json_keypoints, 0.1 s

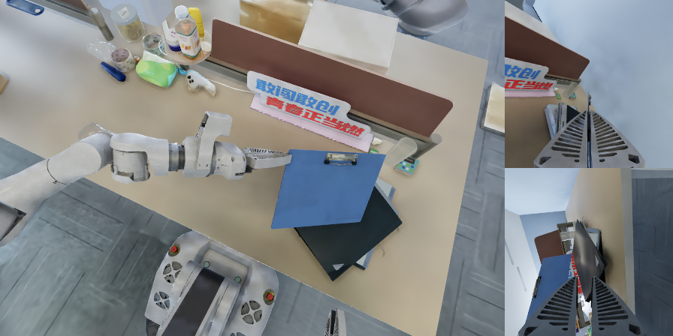R 203 -385 113, 96 14 -25, -27 17 -95, 24. L 473 -95 355, 51 -79 -35, -47 -59 65, 2. Base. Camera 211 -126 949, 32 14 -93, 41 -91 0
{"right": {"points": [88.1, -401.4, 142.5, 209.1, -388.6, 133.8, 197.2, -381.1, 91.8]}, "left": {"points": [412.6, -0.3, 396.2, 468.2, -101.5, 361.9, 478.6, -88.6, 347.6]}, "base": [0.0, 0.0, 0.000]}

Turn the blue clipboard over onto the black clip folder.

{"right": {"points": [88.2, -401.3, 142.3, 209.4, -388.6, 134.1, 197.2, -380.9, 91.1]}, "left": {"points": [417.0, -11.6, 368.0, 474.5, -113.0, 337.6, 483.2, -101.8, 323.4]}, "base": [-0.2, -0.2, 0.000]}
